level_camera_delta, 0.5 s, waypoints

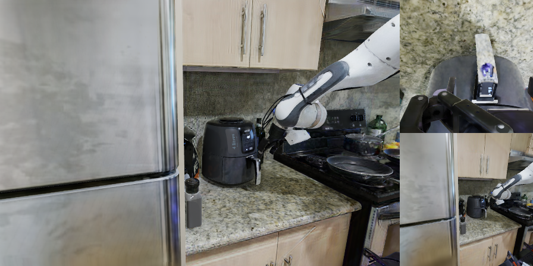R 300 306 898, -24 91 33, -80 0 -60, 88. Camera 497, 0 22 98, 100 0 0

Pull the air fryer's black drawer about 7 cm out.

R472565533500500500500
